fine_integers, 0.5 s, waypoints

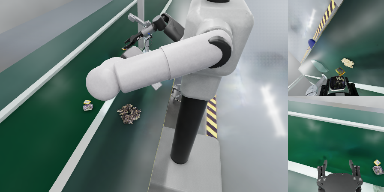R 468 -327 140, 80 20 -57, 25 -97 1, 70. L 280 -122 90, -2 -71 -71, 60 56 -57, 50. Camera 65 684 663, 20 -71 -67, -96 -27 0
46773,-32720,13994,-26664,-3437,-13996,7040,28004,-12199,9045,8720,25632,-10693,5004

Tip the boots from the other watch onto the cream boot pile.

46773,-32720,13994,-26664,-3437,-13996,7040,26620,-12093,9128,10168,21786,-9661,3958
